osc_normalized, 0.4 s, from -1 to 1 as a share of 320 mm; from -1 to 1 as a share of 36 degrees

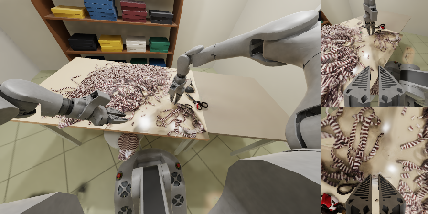R 543 -221 20, 1 0 -100, 70 72 0, 23. L 359 123 124, 26 -59 -77, -91 -40 0, 29. Base. Head -10 51. Camera 47 13 592, 61 -16 -77, -15 -98 9

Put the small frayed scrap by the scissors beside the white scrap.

[-0.008, 0.002, -0.008, -0.001, 0.005, -0.001, 0.61, 0.000, 0.000, 0.000, 0.000, 0.000, 0.000, 0.50, 0.000, 0.000, 0.000, 0.000, 0.000]
